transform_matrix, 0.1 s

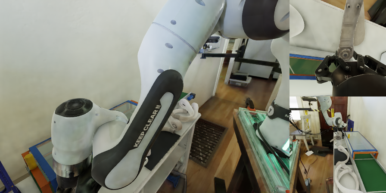R 628 403 42, 26 5 -96, 3 100 6, 63. Camera 318 571 514, 33 -85 -42, -93 -36 0
matrix: -0.966 0.027 0.257 0.628 0.042 0.998 0.055 0.403 -0.255 0.064 -0.965 0.042; gripper: 0.063

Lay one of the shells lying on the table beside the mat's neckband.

matrix: -0.972 0.022 0.234 0.618 0.032 0.999 0.038 0.396 -0.233 0.044 -0.971 0.080; gripper: 0.024
